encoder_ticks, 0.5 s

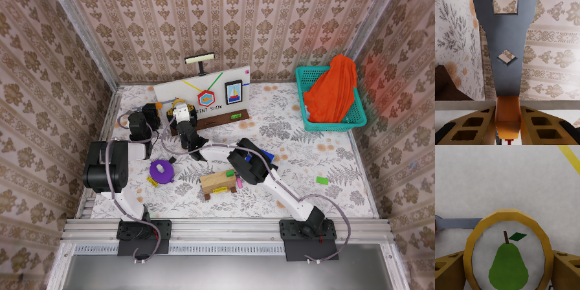R joints 53 152 111 41 40 -1, 480 188 130, 97 25 -1, 25 -97 2, 66. L joints -2 100 39 50 4 -93, 472 296 151, 98 -6 -20, 20 6 98, 18. Camera -165 4 949, 49 2 -87, 0 -100 -3
2652,3779,3313,2510,2504,2037,66,2022,3187,2490,2620,2090,991,18

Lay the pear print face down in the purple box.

2652,3777,3317,2515,2498,2042,56,2023,3188,2490,2618,2106,991,3
